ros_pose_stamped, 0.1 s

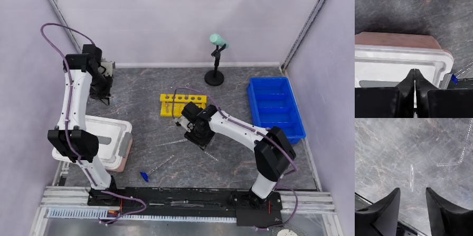R 219 -89 84, 9 10 -99, 83 -56 2, 37. L 335 311 247, 24 -1 -97, -7 -100 0, 0. Camera -154 -13 967, 50 4 -87, 3 -100 -4
right_pose: {position: {x: 0.2189, y: -0.0889, z: 0.0842}, orientation: {x: -0.880, y: -0.469, z: -0.064, w: 0.025}}
right_gripper: {position: 0.0370}
left_pose: {position: {x: 0.3345, y: 0.3114, z: 0.2472}, orientation: {x: 0.992, y: -0.037, z: 0.122, w: 0.003}}
left_gripper: {position: 0.0000}

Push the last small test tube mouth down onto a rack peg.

right_pose: {position: {x: 0.2084, y: -0.1022, z: 0.0583}, orientation: {x: -0.888, y: -0.459, z: -0.022, w: 0.011}}
right_gripper: {position: 0.0373}
left_pose: {position: {x: 0.3345, y: 0.3113, z: 0.2473}, orientation: {x: 0.992, y: -0.038, z: 0.123, w: 0.003}}
